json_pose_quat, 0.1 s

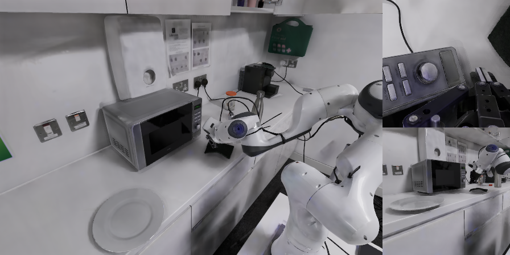R 536 -139 77, 71 -39 -59, -52 29 -81, 0. Camera 17 523 626, 60 -62 -51, -72 -70 0
{"arm": {"position": [0.536, -0.139, 0.077], "rotation": [0.230, -0.452, 0.769, -0.390], "gripper": 0.000}}

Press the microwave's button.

{"arm": {"position": [0.574, -0.162, 0.063], "rotation": [0.255, -0.479, 0.742, -0.393]}}
